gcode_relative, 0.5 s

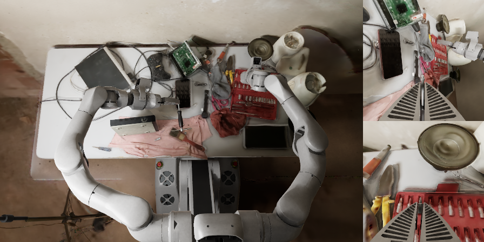R 708 -247 35, 46 -5 -89, -12 -99 -1, 9. L 519 121 154, 14 -80 -59, -9 -60 79, 5. Camera 96 97 1406, 26 0 -97, 0 -100 0

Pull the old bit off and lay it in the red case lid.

T1 G91 G1 X0.3 Y0.9 Z-2.8 A-0.1 B0.2 C-0.1 S23.6
T2 G91 G1 X0.0 Y0.0 Z0.0 A0.0 B0.0 C0.0 S0.0
